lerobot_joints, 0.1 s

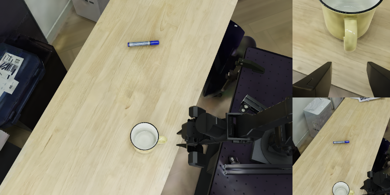R joints 14 91 17 27 -1 -1, 303 76 90, 66 17 -73, 25 -97 0, 34. Camera 335 333 1057, 12 -35 -93, -95 -32 0
{"j1.pos": 13.9, "j2.pos": 91.0, "j3.pos": 16.7, "j4.pos": 27.5, "j5.pos": -0.6, "j6.pos": -0.6, "grip.pos": 40}

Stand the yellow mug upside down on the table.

{"j1.pos": 13.7, "j2.pos": 91.1, "j3.pos": 16.8, "j4.pos": 27.1, "j5.pos": -0.9, "j6.pos": -0.9, "grip.pos": 40}
